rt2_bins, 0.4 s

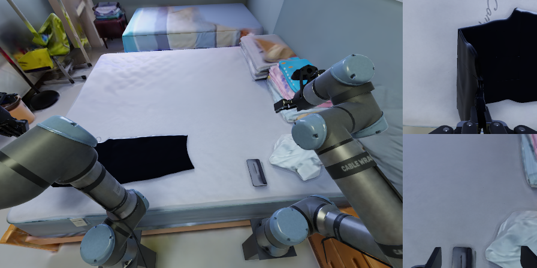R 375 -405 427, 50 1 -86, 1 -100 -1, 87. L 405 699 342, 1 -10 -100, 11 -99 10, 10. Camera -130 -20 914, 64 -4 -76, -8 -100 -2

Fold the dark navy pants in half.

0 128 128 128 128 128 128 1 133 78 162 138 130 128 254
